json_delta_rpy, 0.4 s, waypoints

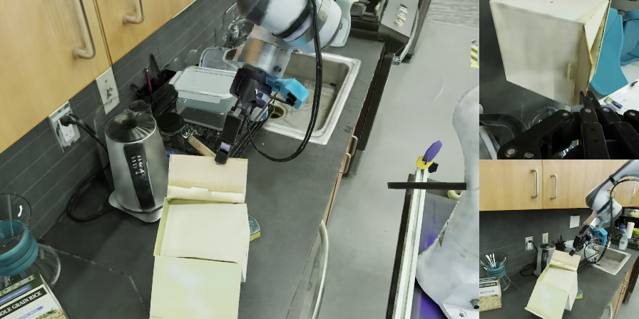R 464 37 292, 15 71 -69, -17 71 69, 2. Camera 241 528 801, 26 -67 -69, -93 -36 0

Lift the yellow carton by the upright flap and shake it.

{"arm": {"position": {"x": 21.0, "y": -19.3, "z": -58.2}, "rotation": {"roll": 14.7, "pitch": 3.2, "yaw": 0.9}, "grip": 0.00}}
